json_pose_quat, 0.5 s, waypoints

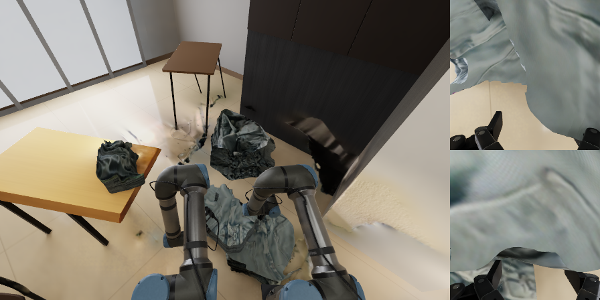R 576 -201 169, -8 25 -96, 84 54 7, 87. L 478 148 185, 27 -6 -96, -68 -72 -14, 87. Camera -93 23 1515, 70 0 -72, 3 -100 3
{"right": {"position": [0.576, -0.201, 0.169], "rotation": [0.096, -0.472, -0.871, -0.091], "gripper": 0.087}, "left": {"position": [0.478, 0.148, 0.185], "rotation": [0.022, -0.917, 0.374, -0.140], "gripper": 0.087}}

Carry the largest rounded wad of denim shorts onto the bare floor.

{"right": {"position": [0.553, -0.221, 0.170], "rotation": [0.095, -0.489, -0.862, -0.096], "gripper": 0.088}, "left": {"position": [0.473, 0.124, 0.185], "rotation": [0.016, -0.907, 0.395, -0.147], "gripper": 0.088}}
